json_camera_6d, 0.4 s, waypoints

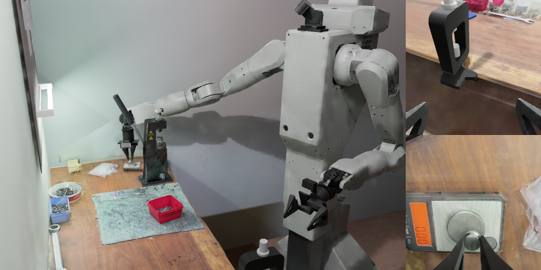R -373 119 2097, 5 98 19, -100 5 -1, 16. L 305 277 1314, -70 57 -44, -66 -27 70, 89. Base. Head -58 50. Camera 886, 0 -94 -34
{"right": {"position": [-0.373, 0.119, 2.097], "rotation": [0.015, 0.193, -0.981, -0.999, 0.052, -0.005], "gripper": 0.016}, "left": {"position": [0.305, 0.277, 1.314], "rotation": [-0.275, -0.778, -0.564, -0.662, -0.272, 0.698], "gripper": 0.089}, "base": [0.000, 0.000, 0.000], "head": [-1.013, 0.865]}

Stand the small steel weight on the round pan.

{"right": {"position": [-0.365, 0.125, 2.102], "rotation": [0.016, 0.204, -0.979, -0.998, 0.057, -0.004], "gripper": 0.011}, "left": {"position": [0.305, 0.277, 1.314], "rotation": [-0.274, -0.780, -0.563, -0.662, -0.272, 0.698], "gripper": 0.089}, "base": [0.000, 0.000, 0.000], "head": [-1.013, 0.865]}
